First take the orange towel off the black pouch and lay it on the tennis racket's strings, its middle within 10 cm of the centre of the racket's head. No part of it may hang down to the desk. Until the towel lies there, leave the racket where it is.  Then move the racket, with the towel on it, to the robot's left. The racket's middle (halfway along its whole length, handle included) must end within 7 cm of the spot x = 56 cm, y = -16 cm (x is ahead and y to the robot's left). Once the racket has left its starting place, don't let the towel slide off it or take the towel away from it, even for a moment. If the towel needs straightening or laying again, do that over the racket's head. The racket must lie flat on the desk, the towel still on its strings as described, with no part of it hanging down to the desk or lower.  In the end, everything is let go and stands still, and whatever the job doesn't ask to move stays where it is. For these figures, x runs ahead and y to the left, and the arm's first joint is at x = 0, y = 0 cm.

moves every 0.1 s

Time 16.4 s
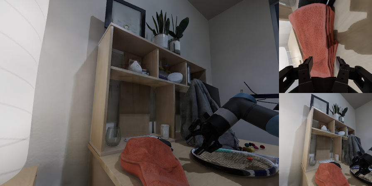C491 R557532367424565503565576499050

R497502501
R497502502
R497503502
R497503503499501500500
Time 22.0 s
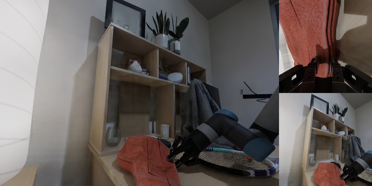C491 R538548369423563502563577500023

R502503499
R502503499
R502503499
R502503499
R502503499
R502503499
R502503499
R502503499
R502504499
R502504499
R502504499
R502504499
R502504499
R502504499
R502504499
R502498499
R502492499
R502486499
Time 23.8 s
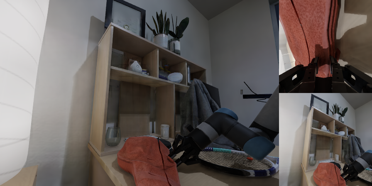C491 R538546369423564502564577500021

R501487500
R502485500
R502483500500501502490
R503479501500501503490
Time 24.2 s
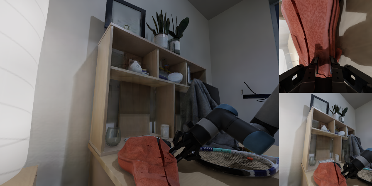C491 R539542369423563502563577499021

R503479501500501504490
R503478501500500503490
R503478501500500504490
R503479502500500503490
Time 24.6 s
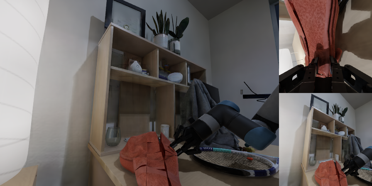C491 R539536369420560502560580498021

R503480502500500504490
R503479501500500503490
R503478501500500504490
R504478501501501504490
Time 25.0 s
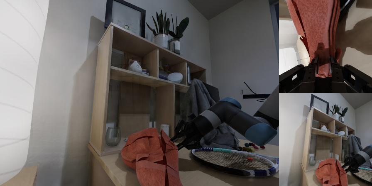C491 R540531369418558501558582498021

R504478502501501504490
R504478502500501504490
R503478502500500503490
R503478501500501503490
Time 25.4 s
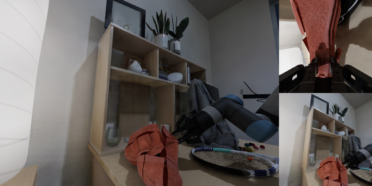C491 R541524369416554502554584498021

R504478501501502502490
R504478501500503502490
R504478501500504502490
R503478501500504502490
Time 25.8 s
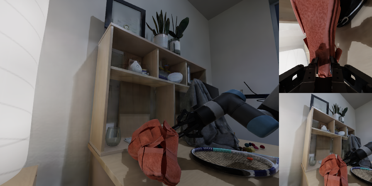C491 R541518369415553505552585495021

R504478501501504502490
R503479501501503502490
R503479501501504501490
R503479501501504501490
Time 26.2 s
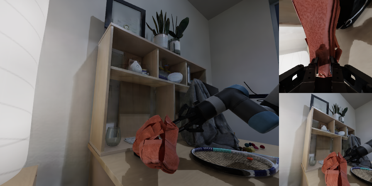C491 R542513370415551508551586494021

R503478501501505500490
R503479500501505501490
R502478500500506500490
R503479499500505500490
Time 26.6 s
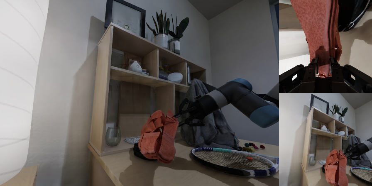C491 R543506370416552515551586490021

R502479499500505500490
R504480499501505501490
R505480500501506501490
R507480501501506500490
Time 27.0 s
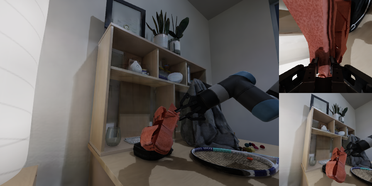C491 R544501371417551521550586486021

R506480501501507500490
R506480501501507500490
R506480501500507501490
R505483501500504501490
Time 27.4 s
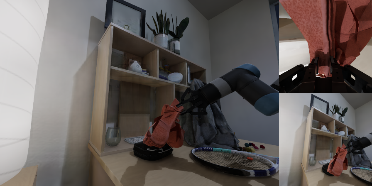C491 R546495372419552528548586482021

R508486502500505501490
R511489504501506500490
R515488506501509500490
R515488507501508500490
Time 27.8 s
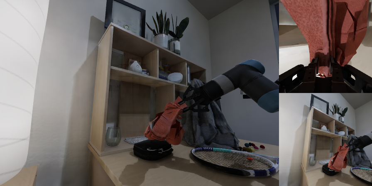C491 R550493374422552534547586479021

R515487507501508500490
R511489505500506500490
R512492505500506501490
R513495506500506501490
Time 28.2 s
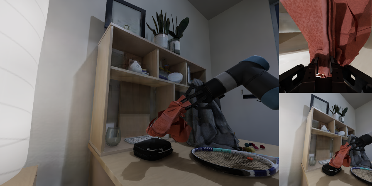C491 R554490376425552540545585475021

R517496508501506501490
R517495508501507500490
R517495508501507500490
R517495508501507500490
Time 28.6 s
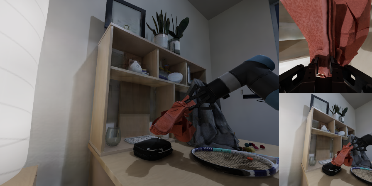C491 R559490378429552547543585471021

R514496507501505500490
R514496507501505500490
R514496507500506501490
R517496508500507501490
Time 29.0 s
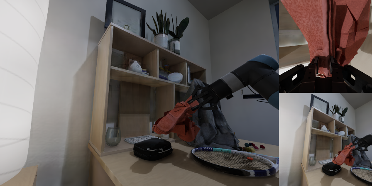C491 R564491381432552552541585468021

R517496508501507501490
R517496508501506500490
R517496508501506500490
R517496508500506500490
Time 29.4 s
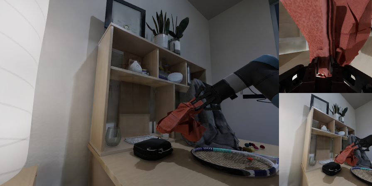C491 R569491384436552557539585465021

R517497508501506500490
R517497508501506500490
R517497508501507501490
R517496508500507501490
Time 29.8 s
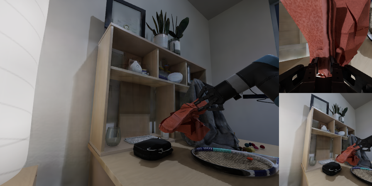C491 R574491387441552562536586463021

R517496508500507501490
R517496509501506500490
R516497508501506500490
R516497508501506500490
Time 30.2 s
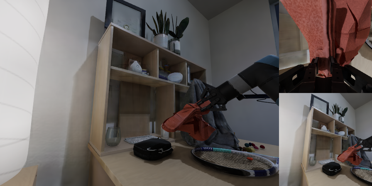C491 R580491390446552566533586460021

R517497507500506500490
R517497508501506500490
R517497508501507500490
R517497508501507501490
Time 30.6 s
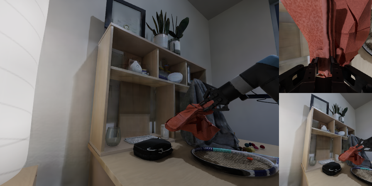C491 R585491393451552570530586458021

R518498508500507501490
R517498508500506500490
R516498508501506500490
R516498508501506500490
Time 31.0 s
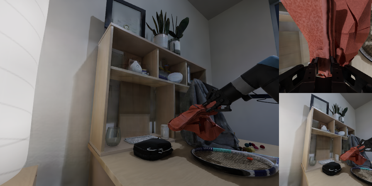C491 R590492395457552574527586456021

R517497508501506500490
R517498508500507500490
R518498508500507500490
R517498508500507501490
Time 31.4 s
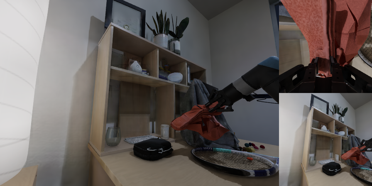C491 R596492398463552577523586454021

R517498508500506500490
R516498507501506500490
R517499508501506500490
R517498508501506500490
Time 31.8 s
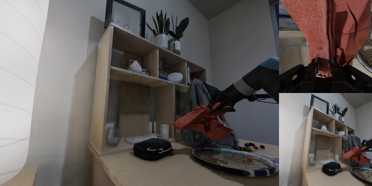C491 R601492401469551580520586453021

R517499508500506500490
R517500508500507500490
R517499508500507501490
R517499508500506500490
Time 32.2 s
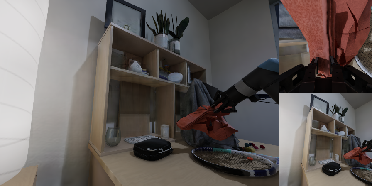C491 R606492404475551582516586451021

R516498508500506500490
R516499509500506500490
R517498509501507500490
R517499509501506500490
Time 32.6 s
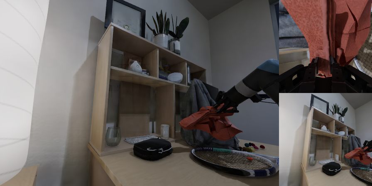C491 R611493406481552583513586450021

R517498509501506500490
R516498509500506501490
R515498509500506500490
R510498506500504500490
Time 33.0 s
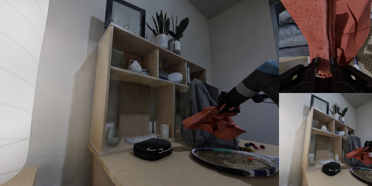C491 R616493409487552585509586449021

R509498506501504500490
R509499506501504500490
R511499507501504500490
R510498506500504500490
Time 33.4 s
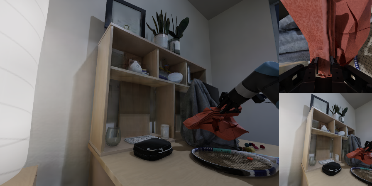C491 R620493411491551585507586449021

R510498505500503501490
R509498505500503501490
R508498504501502500490
R506498504501503500490
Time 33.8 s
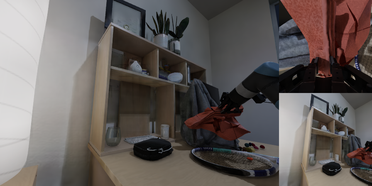C491 R622493412494551586505586449021

R506498504
R505498503500502500490
R505498503
R505498502500502500490
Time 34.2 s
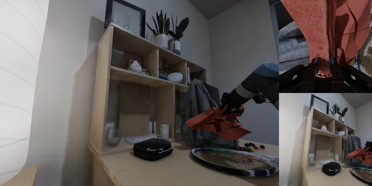C491 R624494413496552586504586449021

R504497503
R504497502
R503497503501501500490
R503498502
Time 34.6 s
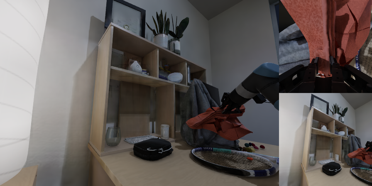C491 R625493413498551586503586449021

R503498502
R503498502500501500490
R504498502
R504498502
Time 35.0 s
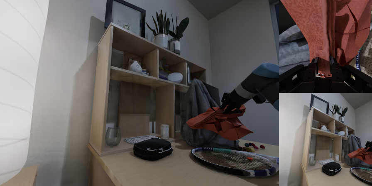C491 R626493414499551586503586449021

R503498502500501501490
R503498501
R504498502501502500490
R504497502
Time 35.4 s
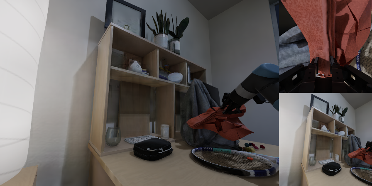C491 R627494414500551586502586449021

R503497501
R501497500
R500497500
R501497500
R501497500
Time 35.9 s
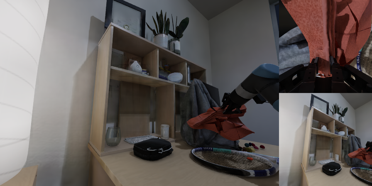C491 R627493415500551586502586449021

R500498500
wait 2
R501505502
R501511503
R501516504
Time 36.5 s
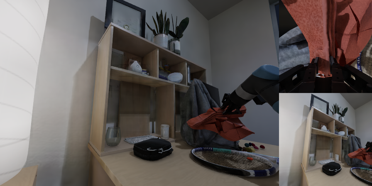C491 R627495415500550586501586450021

R501518504
R502519505500500501490
R501514503
R501515503
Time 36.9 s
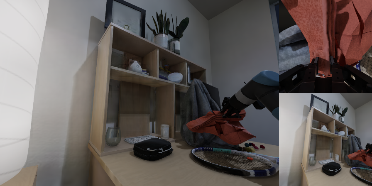C491 R627499417500550587501587450021

R501517502
R502521503
R502520503
R502520503499499500490
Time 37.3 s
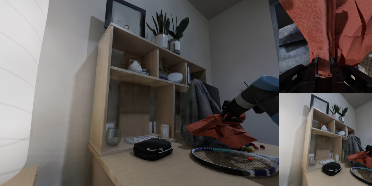C491 R628505418499550587501587450021

R501515502
R501511495
R501509488
R501510484
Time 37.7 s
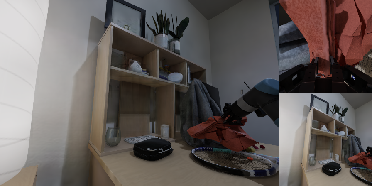C491 R628508416499550586501586450021

R500508484
R500507484500501500490
R500505488
R500505488
